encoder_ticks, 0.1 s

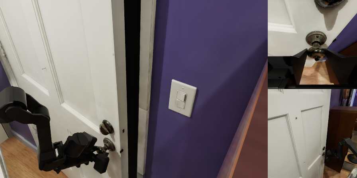R joints -18 160 61 62 -19 -21, 471 -94 -184, 83 8 -55, 16 -98 10, 46. Camera 200 -592 578, 52 58 -62, 75 -67 0
1842,3864,2745,2758,1830,1812,46

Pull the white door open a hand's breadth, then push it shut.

1842,3862,2748,2754,1835,1812,36
